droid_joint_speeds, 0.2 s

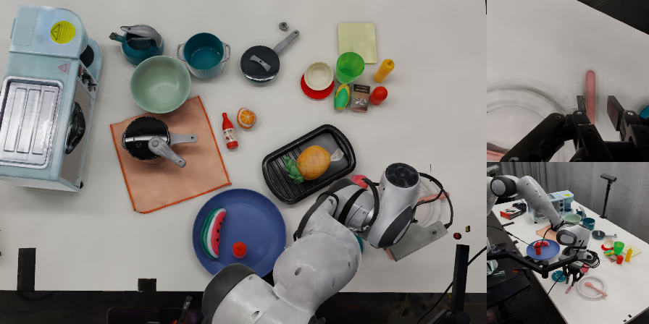R joints -19 35 -27 -108 -8 131 -63, 378 -463 45, -36 -17 -92, -45 89 1, 32. Camera 302 -82 1384, 21 1 -98, 2 -100 0

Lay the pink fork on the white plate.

[-0.02, 0.03, 0.01, -0.01, 0.00, 0.04, -0.01, 0.64]
